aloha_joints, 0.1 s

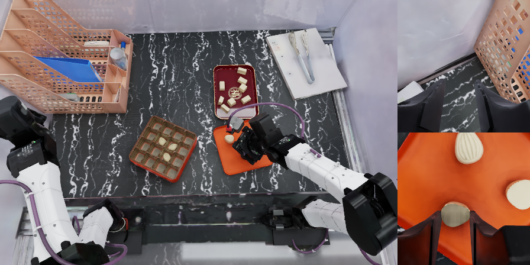R joints 31 80 37 -20 -13 -20, 226 -143 27, 27 41 -87, 82 -58 -2, 35. L joints 28 60 54 -22 -28 -22, 259 518 245, 47 78 -42, 88 -46 13, 40. Camera -10 23 894, 34 0 -94, -1 -100 -1
[0.489, 1.053, 0.949, -0.385, -0.487, -0.387, 0.43, 0.537, 1.399, 0.643, -0.343, -0.226, -0.357, 0.38]

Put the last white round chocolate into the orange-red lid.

[0.489, 1.053, 0.949, -0.385, -0.487, -0.387, 0.44, 0.537, 1.400, 0.640, -0.339, -0.208, -0.350, 0.24]
